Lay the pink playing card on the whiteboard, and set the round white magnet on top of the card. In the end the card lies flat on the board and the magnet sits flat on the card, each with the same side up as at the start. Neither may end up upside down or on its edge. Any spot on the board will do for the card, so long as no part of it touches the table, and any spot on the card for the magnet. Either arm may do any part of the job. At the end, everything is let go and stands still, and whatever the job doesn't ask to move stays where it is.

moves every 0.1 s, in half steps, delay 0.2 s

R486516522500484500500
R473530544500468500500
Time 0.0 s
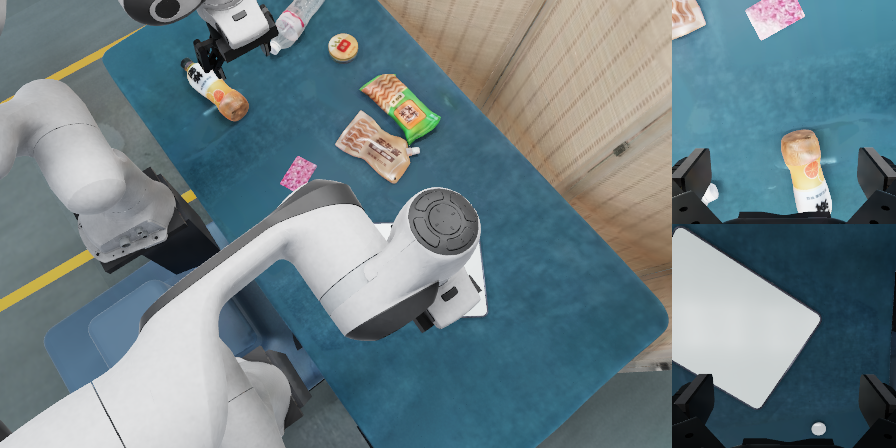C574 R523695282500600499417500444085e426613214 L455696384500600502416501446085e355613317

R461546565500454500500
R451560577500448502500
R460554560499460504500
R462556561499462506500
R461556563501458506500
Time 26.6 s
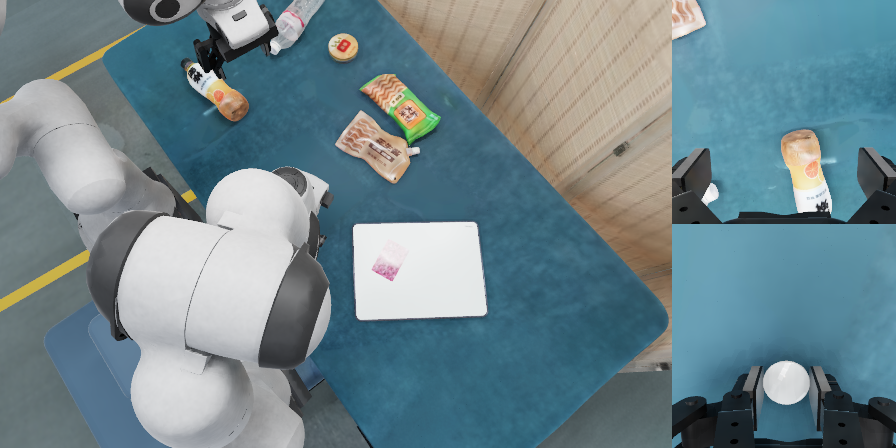C574 R477771321500600500587500450028e469612267 L455696384500600502416501446085e355613317

R504488499500500500472
R507476497
R523454494
R541430486
R566430478
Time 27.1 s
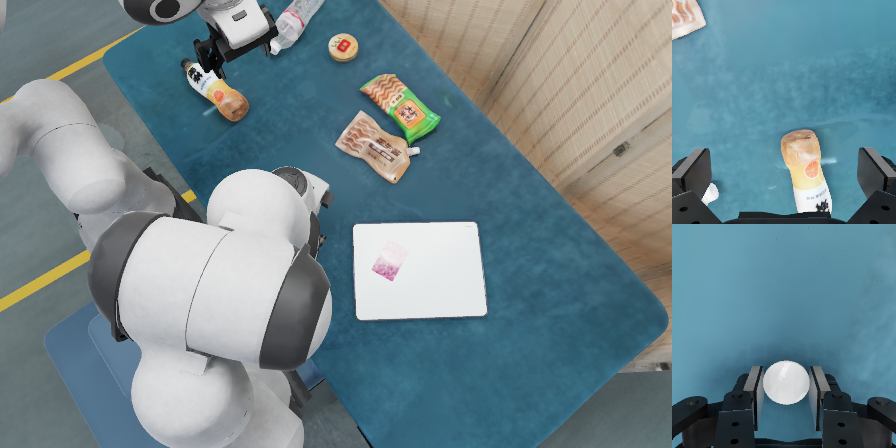C574 R477771321499600500586500450027e469612265 L455696384500600502416501446085e355613317

R584438471
R591452466
R564470470
R565482472
R567490473
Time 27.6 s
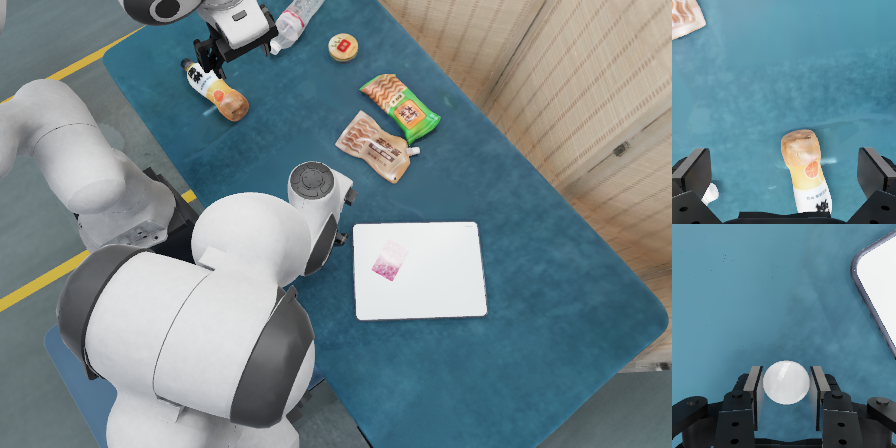C574 R490761319501600500586499450027e466608256 L455696384500600502416501446085e355613317

R579492472
R566492480
R571492485
R575494488
R587496486
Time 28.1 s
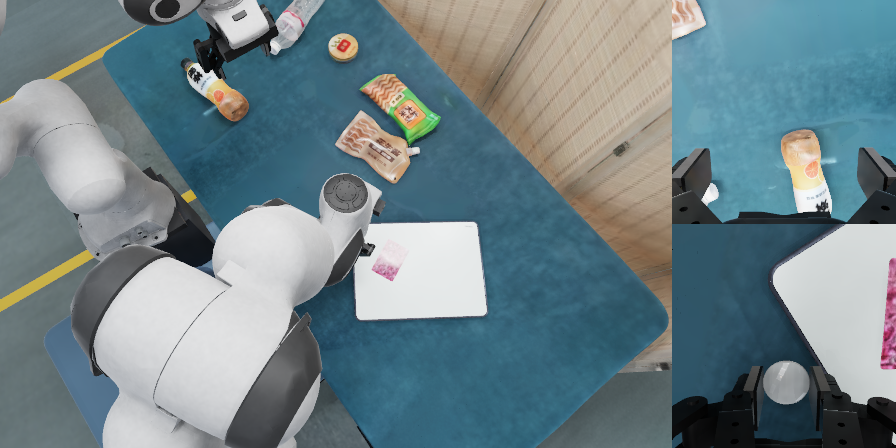C574 R503760313501600500586499449027e468608254 L455696384500600502416501446085e355613317

R570500491
R570512491
R564522494499496504490
R561526496499494504490
R559528498499494504490
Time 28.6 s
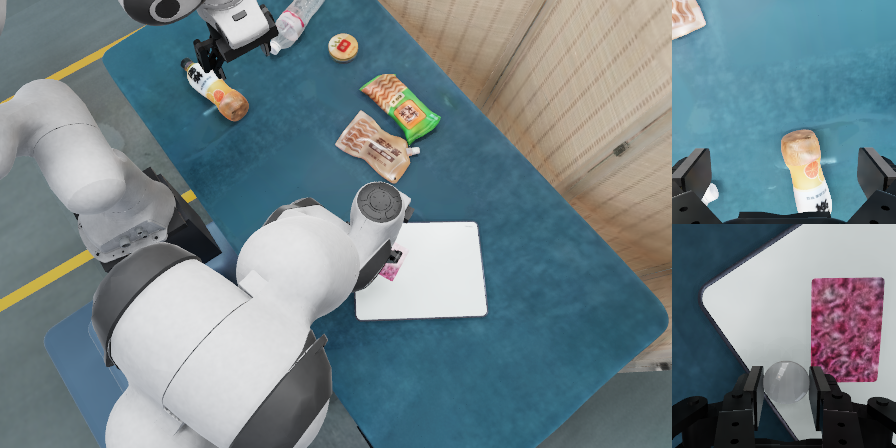C574 R515759310502600500586499449027e471608253 L455696384500600502416501446085e355613317

R553524499
R542520503
R532522505
R525522508
R521524507
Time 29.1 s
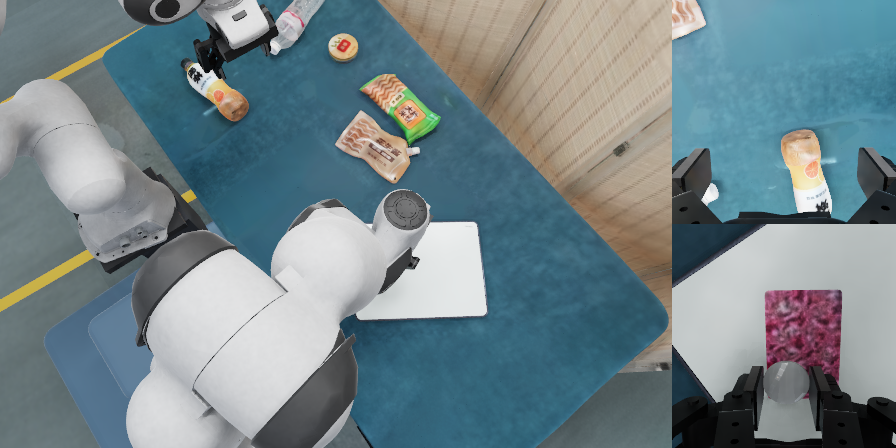C574 R525762307500600500586500449027e477610255 L455696384500600502416501446085e355613317

R521526507
R523526506
R523526506
R523522506
R519516505
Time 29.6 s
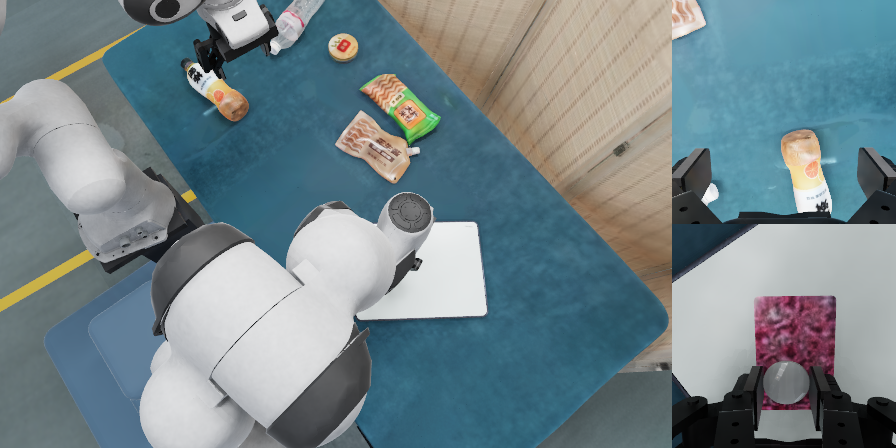C574 R526765307500600500586500449027e481611257 L455696384500600502416501446085e355613317

R517510507
R515508507
R515506507
R513506506
R511506506
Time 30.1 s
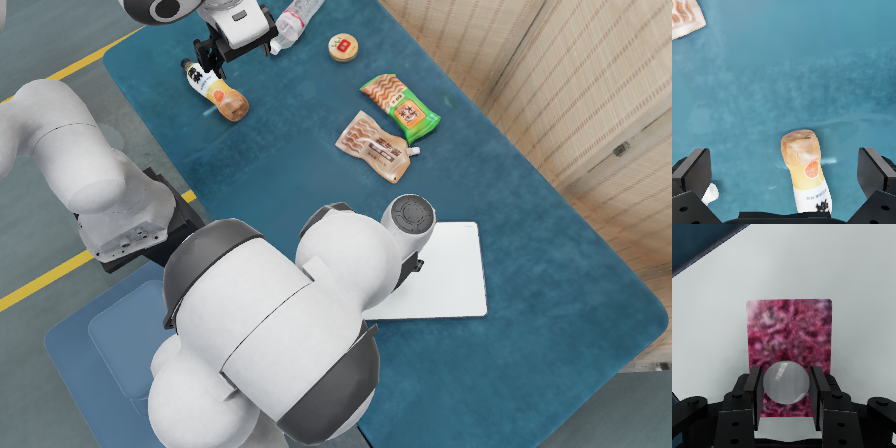C574 R527767307500600500586500449027e482612258 L455696384500600502416501446085e355613317

R507506505
R504504503
hold
hold
hold
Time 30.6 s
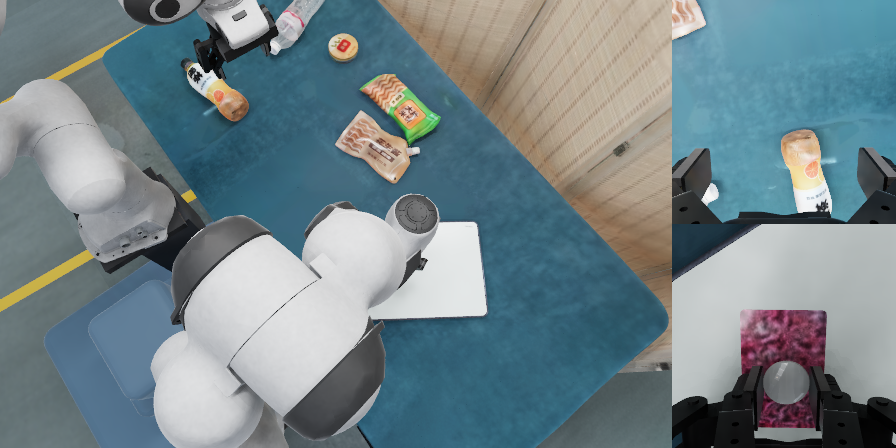C574 R529767308500600500587500451027e484613259 L455696384500600502416501446085e355613317

hold
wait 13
R498498500500502500514
R498498500500502500505
R498498500498502500508
hold
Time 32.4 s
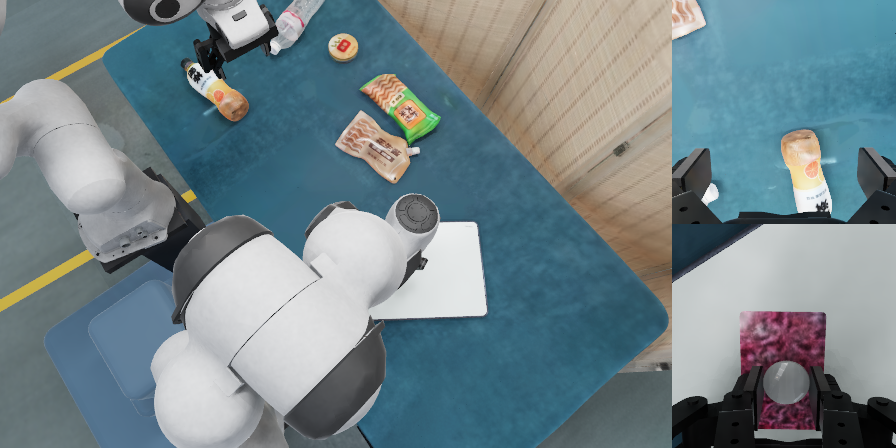C574 R529768308500600500587500451030e484613259 L455696384500600502416501446085e355613317

R496490499498502500540
R496480499498502500540
R496452499498502502540
R494426497498502502537
R494390499500502502524
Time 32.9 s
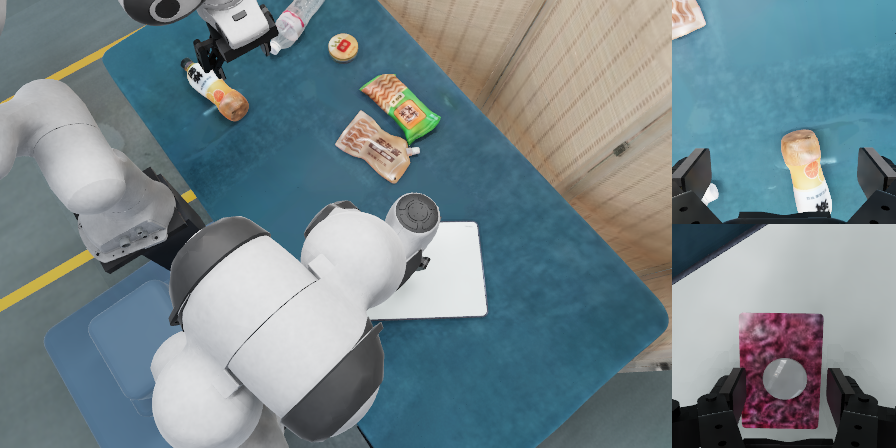C574 R529767308500600500587500451048e484613259 L455696384500600502416501446085e355613317

R492362501502502500511
R490376500
R488402498
R487446496
R485482495
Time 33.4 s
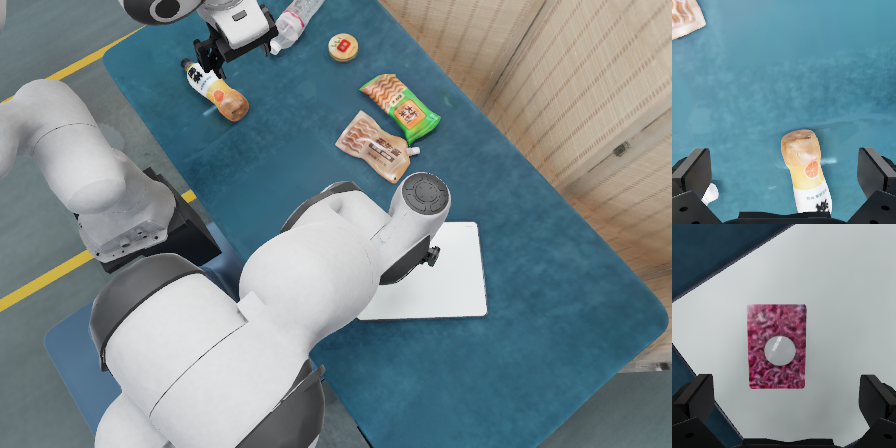C574 R531747308502600499587498450085e470607248 L455696384500600502416501446085e355613317

R484504497501498506500
R486512500501498508500
R488510502501498506500
R489508504501498506500
R493508505
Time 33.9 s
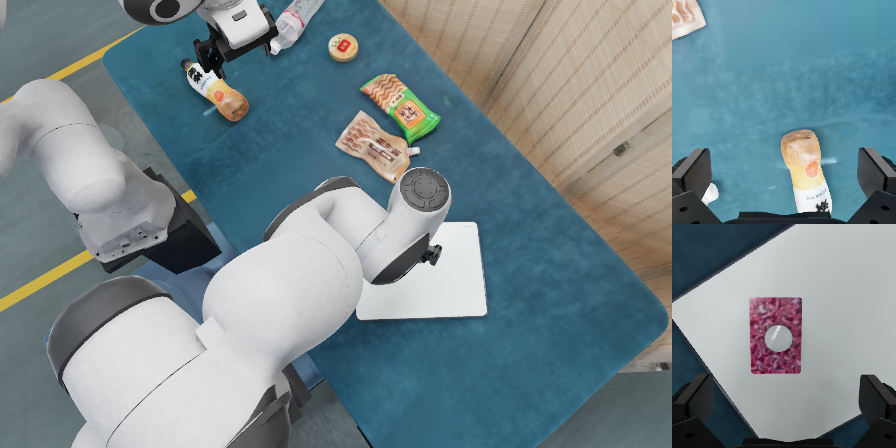C574 R530741307503600499587497450085e464605244 L455696384500600502416501446085e355613317

R498506502
R502506500
R504506499
R504504501
R504504503
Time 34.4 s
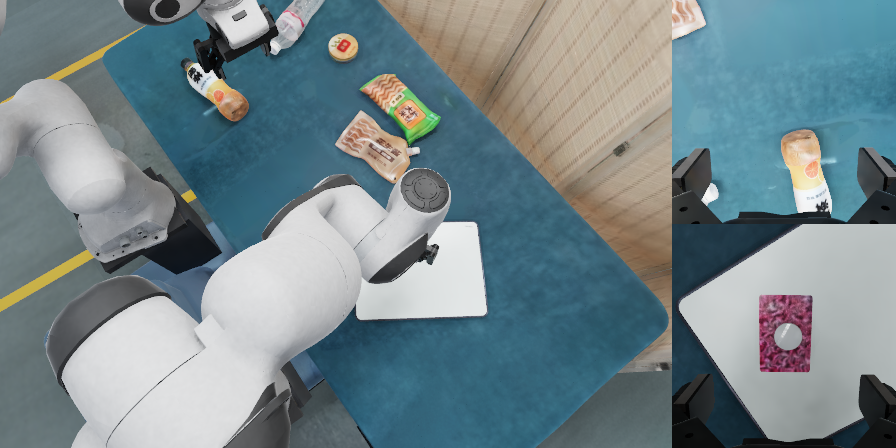C574 R528742308500600500587500451085e463605244 L455696384500600502416501446085e355613317

R503502505
R503500505
R505498505
R505498505
R505498505
R504500503
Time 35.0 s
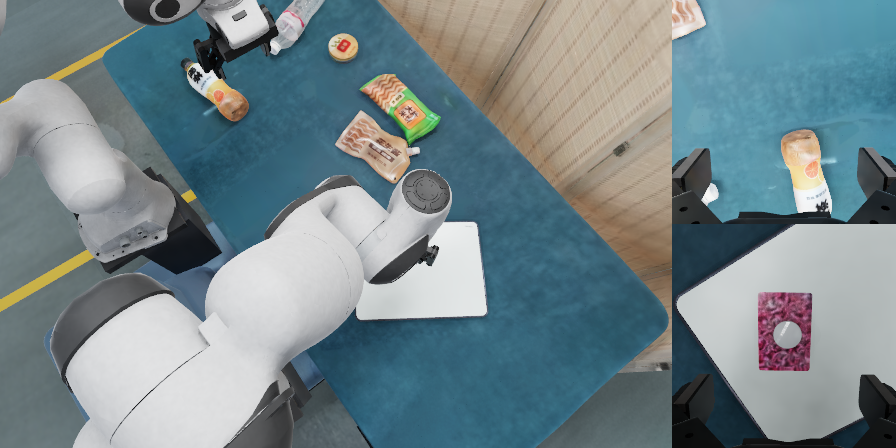C574 R528743307500600499587500451085e464605244 L455696384500600502416501446085e355613317

hold
hold
hold
hold
hold
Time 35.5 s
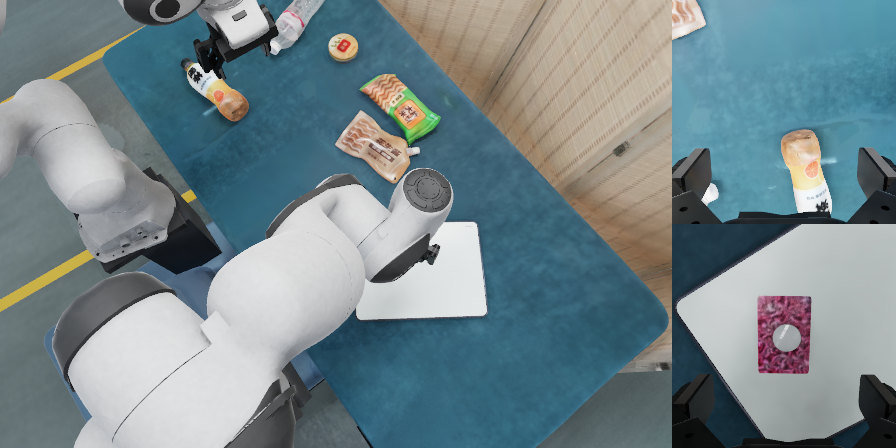C574 R529742308500600500587500451085e464605245 L455696384500600502416501446085e355613317

hold
hold
hold
hold
hold
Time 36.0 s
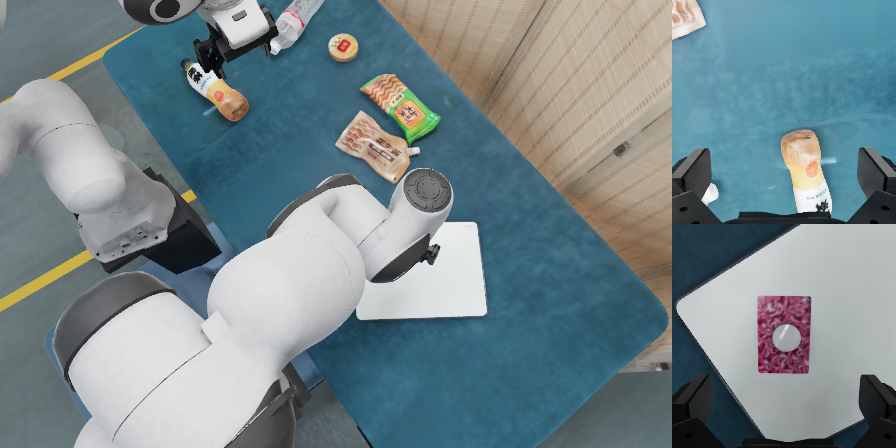C574 R529743308500600500587500451085e464605245 L455696384500600502416501446085e355613317

hold
hold
hold
hold
hold
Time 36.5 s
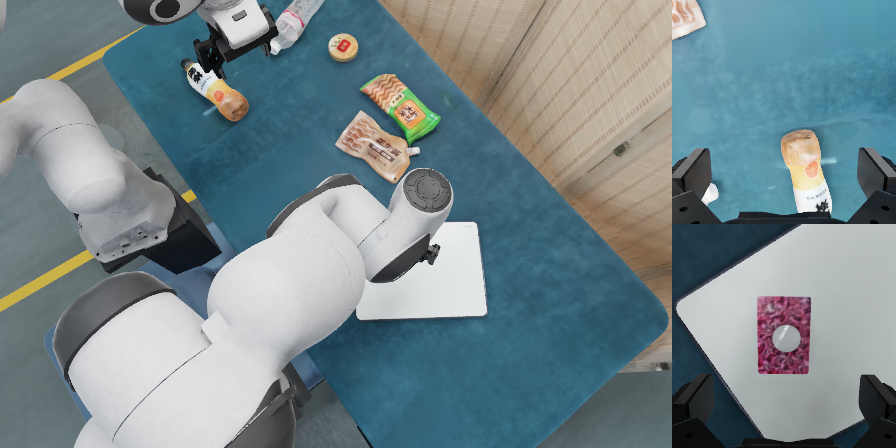C574 R529742308500600500587500451085e464605245 L455696384500600502416501446085e355613317

done
